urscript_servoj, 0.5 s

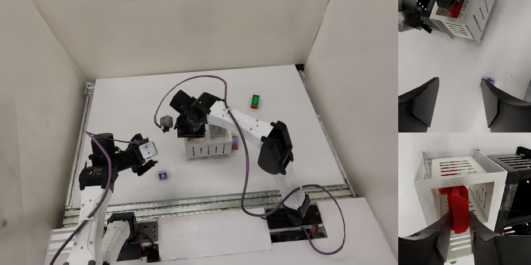R joints 49 123 119 -67 1 -42, 326 29 146, 22 23 -95, 97 -1 23, 23. L joints -1 46 44 -41 48 56, 223 194 204, 47 -75 -46, -88 -35 -33, 62. Camera -184 49 966, 53 -3 -85, -10 -100 -2
servoj([0.8547, 2.1471, 2.0712, -1.1741, 0.0217, -0.7366]) # right
rq_move(186) # right
servoj([-0.0247, 0.8049, 0.7642, -0.7072, 0.8358, 0.9744]) # left
rq_move(73) # left

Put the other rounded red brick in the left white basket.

servoj([0.8327, 2.1636, 1.9913, -1.0645, 0.0154, -0.7480]) # right
rq_move(218) # right
rq_move(70) # left
